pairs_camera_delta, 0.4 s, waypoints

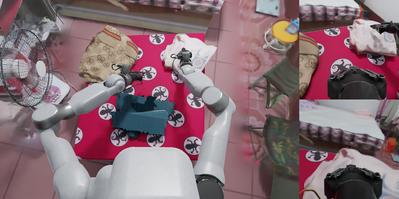R 224 -345 1334, 5 -67 74, 98 -9 -15, 0. L -31 -169 1258, 49 -30 82, 84 39 -36, 0. Camera 1277, 0 -33 -94

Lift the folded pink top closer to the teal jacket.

R: position x=+0 y=+6 z=+19 rotation rx=-7.5 ry=+0.1 rz=-0.1 | L: position x=+0 y=+0 z=+0
